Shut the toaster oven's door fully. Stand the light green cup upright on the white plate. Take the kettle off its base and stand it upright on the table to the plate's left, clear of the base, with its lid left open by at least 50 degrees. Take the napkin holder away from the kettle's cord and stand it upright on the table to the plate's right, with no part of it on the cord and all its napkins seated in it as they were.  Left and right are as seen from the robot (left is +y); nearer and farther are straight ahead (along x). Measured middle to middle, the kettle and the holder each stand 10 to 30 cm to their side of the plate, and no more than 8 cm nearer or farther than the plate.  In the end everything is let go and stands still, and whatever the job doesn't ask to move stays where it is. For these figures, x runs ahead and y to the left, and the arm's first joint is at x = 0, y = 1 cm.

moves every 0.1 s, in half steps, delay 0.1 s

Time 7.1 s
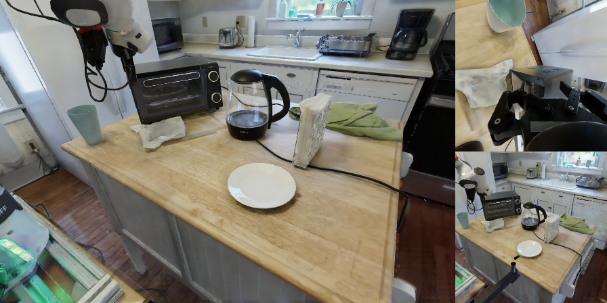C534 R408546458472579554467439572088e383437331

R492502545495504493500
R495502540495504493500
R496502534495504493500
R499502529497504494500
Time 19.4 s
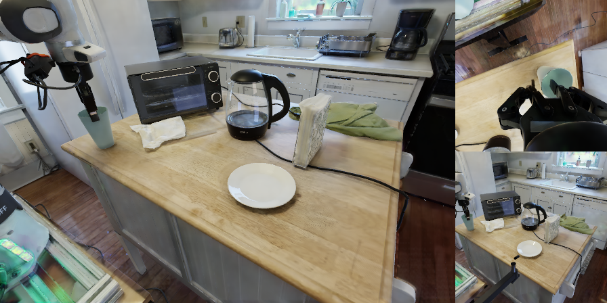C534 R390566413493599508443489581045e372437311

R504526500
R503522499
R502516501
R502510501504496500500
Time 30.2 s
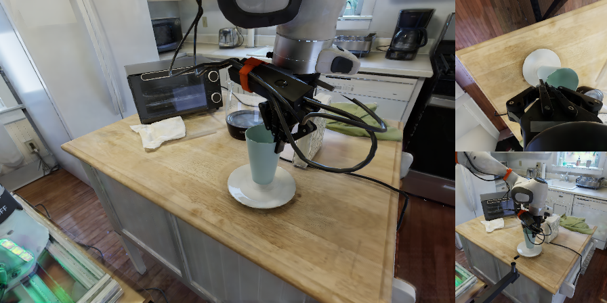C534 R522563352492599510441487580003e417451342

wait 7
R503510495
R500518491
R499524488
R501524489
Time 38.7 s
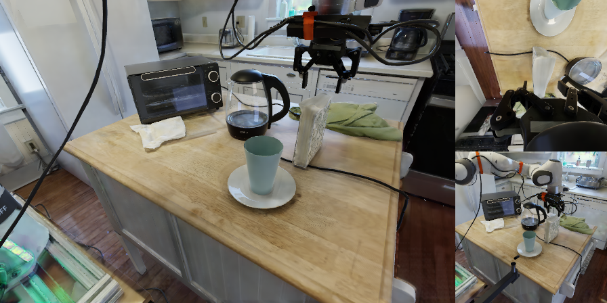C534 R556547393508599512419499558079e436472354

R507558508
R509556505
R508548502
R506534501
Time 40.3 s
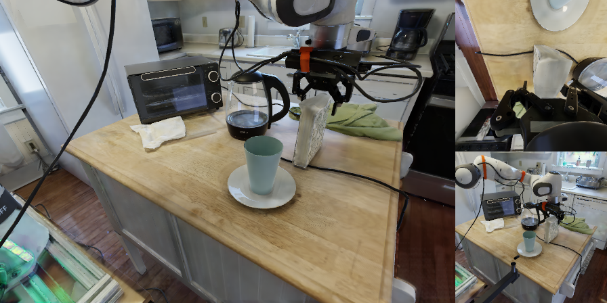C534 R558562394509599512419500559079e438476356

R494494499
R493492501
R493492501
R495494502
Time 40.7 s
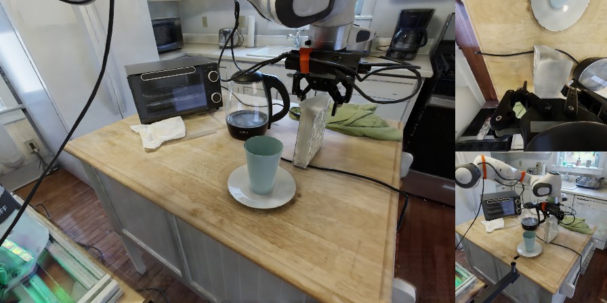C534 R558562394509599512419500559079e438476356

R496498500
hold
hold
hold
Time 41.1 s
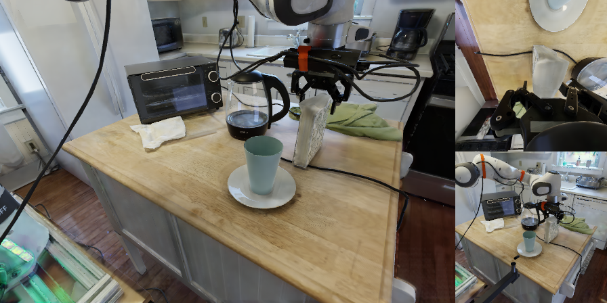C534 R557561394509599513419500559079e437475356

hold
hold
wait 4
R503500499498500499460
R503500499498500499460
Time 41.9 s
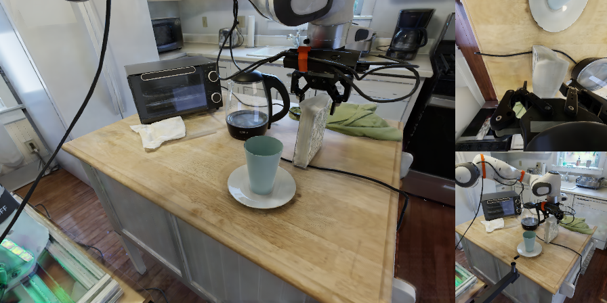C534 R557561394509599512419500559078e437475356

R503500499498500499460
R503500499498500499460
R503500499497500501460
R503500499497500501460
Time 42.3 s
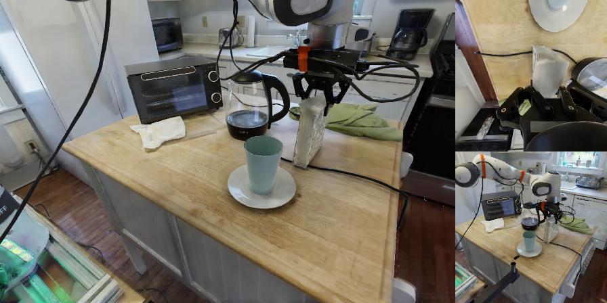C534 R557561394509599513419500559049e437475356

R503500499497500501460
R504500497497500501462
R503500499497500501462
R504500497497502501462
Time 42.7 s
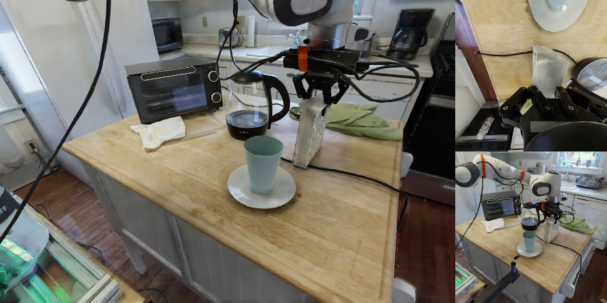C534 R557561394509599512419500559038e437475356

hold
hold
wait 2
R500478496
R501454494
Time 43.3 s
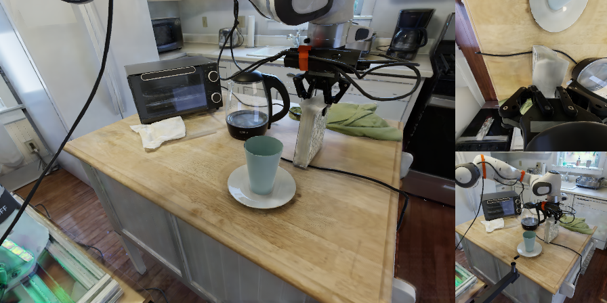C534 R557561394509599512419500558038e437476356

R499450468503500499490
R498448443
R494452422507498499490
R485462408507496499490
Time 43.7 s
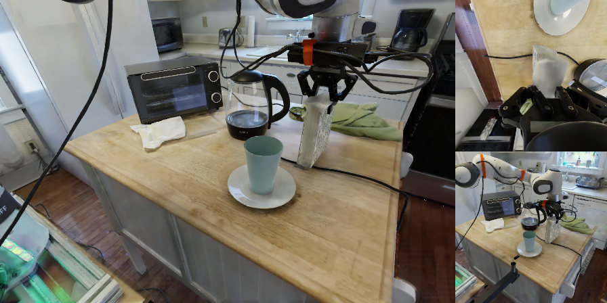C534 R559558389510599509420502560038e437475355

R476468404509496500490
R471474405509494500490
R470476437510494498490
R473478440511494497490
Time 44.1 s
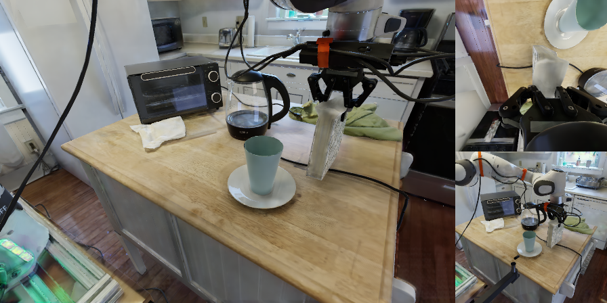C534 R560556373509599509420502561038e437471350

R474480437512494495490
R476480426512494495490
R478480443512494495490
R478478439512494495490
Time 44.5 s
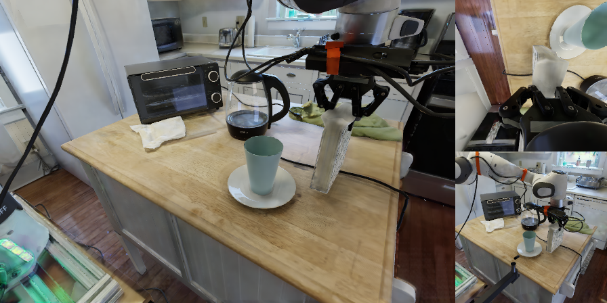C534 R559557362508599509420501560038e436468346

R480478440513494493490
R480478431513494493490
R481478450513494493490
R481478450513496493490
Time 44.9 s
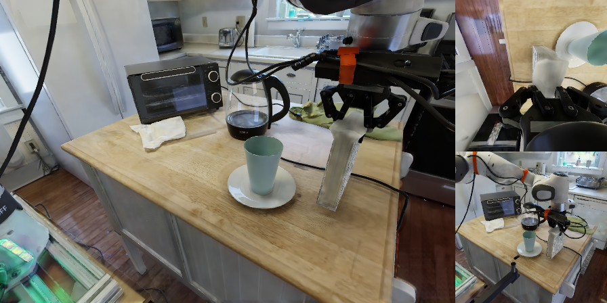C534 R559557350508599509420501559038e436466342

R482480457514496491490
R483480459514496491490
R484480467514494491490
R484480474515496492490
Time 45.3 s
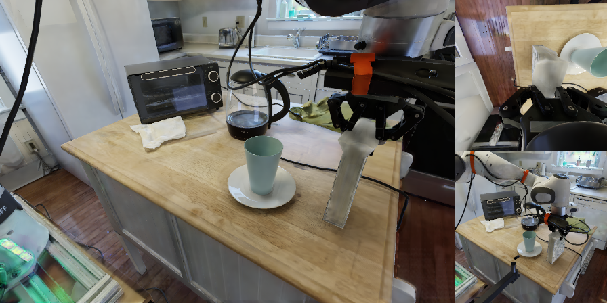C534 R558557339508599509419501559038e436465338

R486478488515496492490
R486484497514496491490
R486488504514496491490
R486492509514496491490
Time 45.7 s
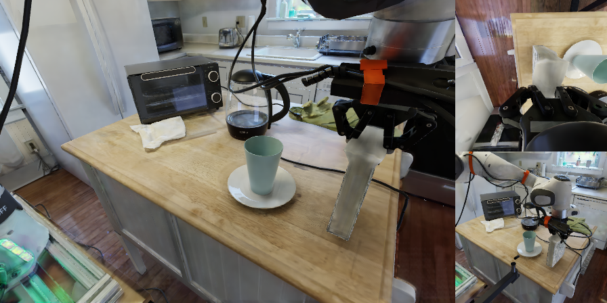C534 R558558334508599510419500559038e436464336

R487492507514496491490
R490492506513496493490
R491492504513496493490
R493490510514496491490
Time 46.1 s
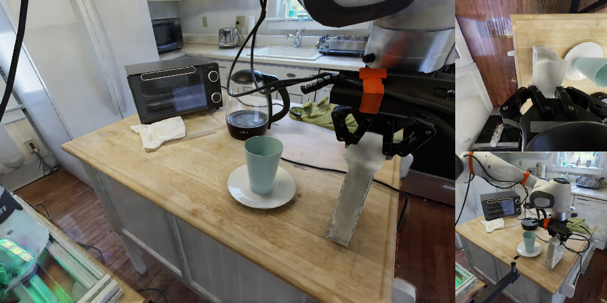C534 R557560332508599510419500559038e436464336

R493488512512496490490
R493486517512498490490
R494484520512498490490
R494482520511498492490
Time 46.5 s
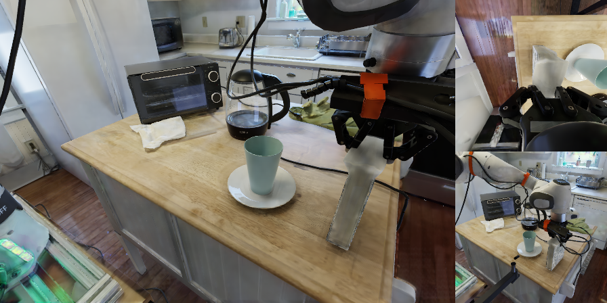C534 R557560331508599510419500559038e436464336

R493482521513496493490
R491482518510496494490
R486486513509498496490
R486494504
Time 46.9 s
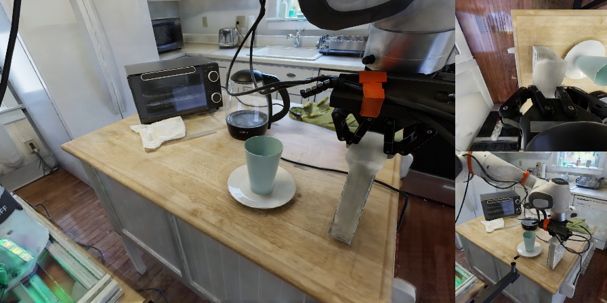C534 R558559333511598514418501558038e435463335

R489500499
R495506497
R501506498
R504506500
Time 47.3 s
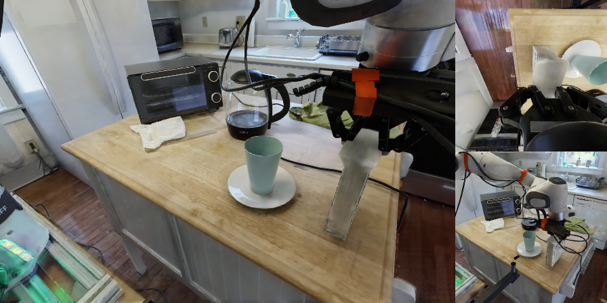C534 R556558334511598516418500557038e433461334

R506504501
R507502499
R507502499
R505502498
R505502498
R505502498
R505502498
R505508498
R508514497
R508516497
R507520499
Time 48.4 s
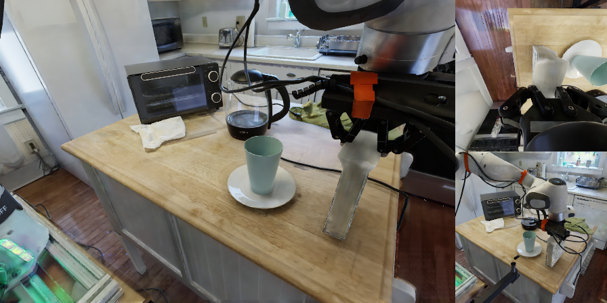C534 R556558334511598516418500557038e433461334

R505522498
R505520498
R504514500
R504510500
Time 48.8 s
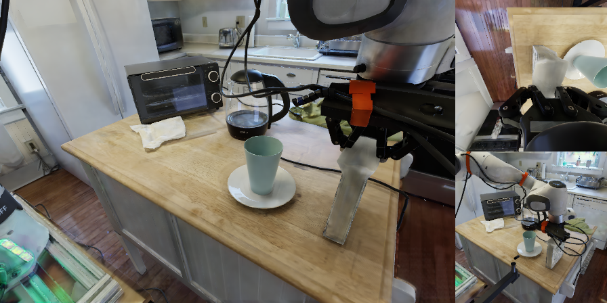C534 R556561334511598516419500558038e434462335

R504506502
R504504502
R504504502500498500540
R502502501500498500540
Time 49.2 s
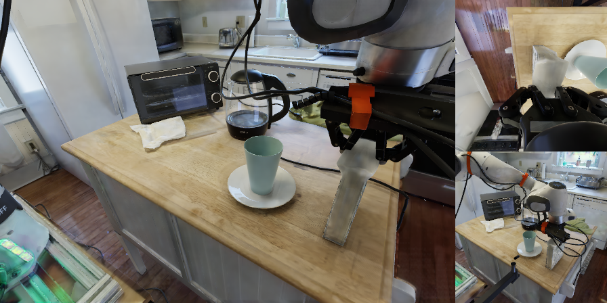C534 R556562334511598516419500558038e435462335

R503502499500498500540
R500506500499498502540
R496512500501500503531
R494514499500500504522
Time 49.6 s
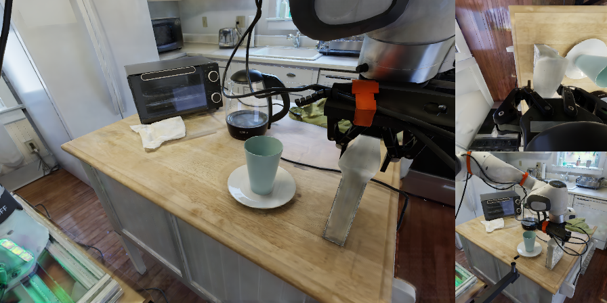C534 R557561334513598516418501558062e435462335

R494512499500500504513
R494508499
R496504500
hold
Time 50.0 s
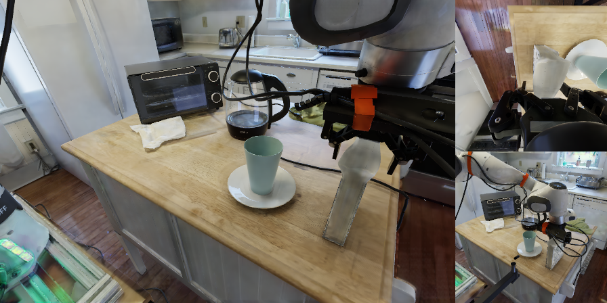C534 R557563334512598516418500558085e435463335

hold
hold
hold
hold
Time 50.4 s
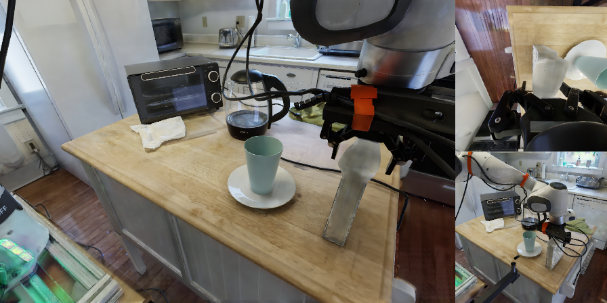C534 R557562334511598516418499557085e435463335

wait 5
R500476500
R500452500
R497410510498500499483
R490376519498502499483
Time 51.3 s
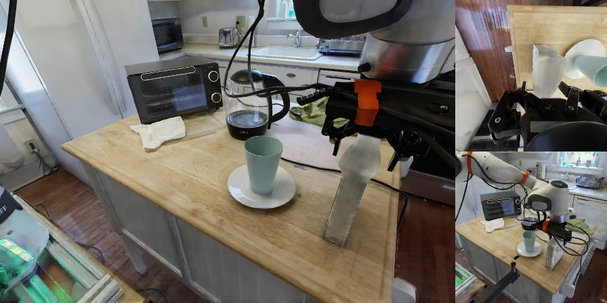C534 R557560334511598517418499557083e435463334

R478384542496516503485
R468406565495528504495
R465440570495532506500
R464472578492534507500
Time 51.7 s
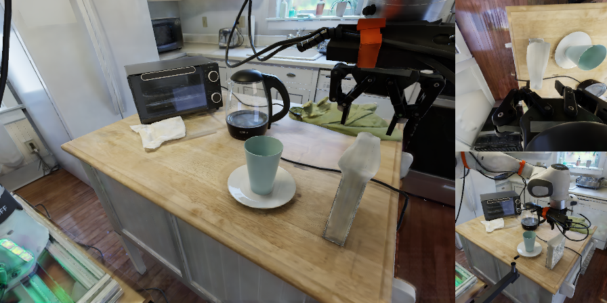C534 R557545339511598517420499561067e432459335

R461488579492534507500
R461494579492536507500
R464496556495528506500
R462494555495528506500
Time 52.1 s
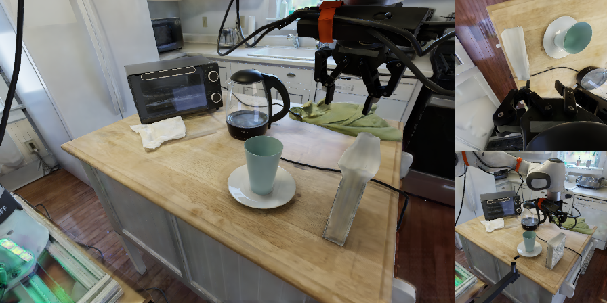C534 R555542354511598514431497572067e429458340

R461492556495532506500
R458490566493534505500
R462490555494528503500
R462488559494528503500
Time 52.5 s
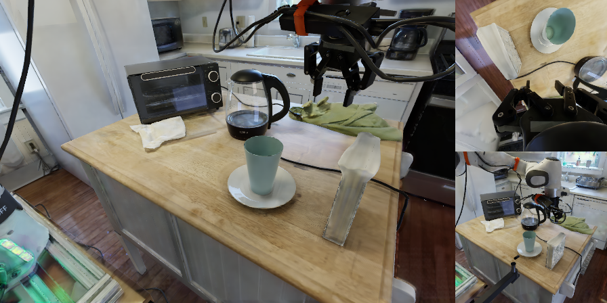C534 R551542366509599512443496582067e427458344

R463488562494530503500
R462486568493534505500
R468486553494528503500
R470484557494528503500
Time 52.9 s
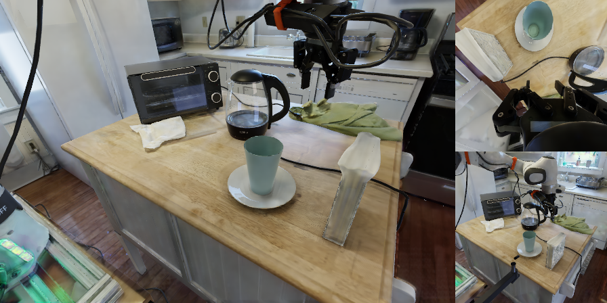C534 R547542378508599510454495589067e425458348

R473486560493530505500
R473486569493534505500
R482490556492528503500
R484494560490528502500
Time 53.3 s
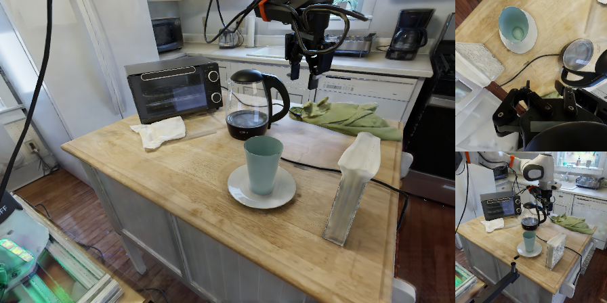C534 R542539389506599509467494594067e424458351

R485498562489530503500
R484498573489534503500
R491498556490528502500
R491496561490528502500
